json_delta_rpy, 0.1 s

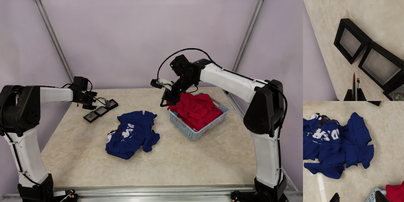R 369 -52 203, 14 58 -80, 97 -25 -1, 45. L 506 334 85, 63 -17 -76, -73 20 -65, 4. Camera -166 -3 662, 76 1 -65, 0 -100 -2

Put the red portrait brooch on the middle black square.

{"right": {"grip": 0.50}, "left": {"position": {"x": -0.4, "y": 0.2, "z": -3.8}, "grip": 0.00}}
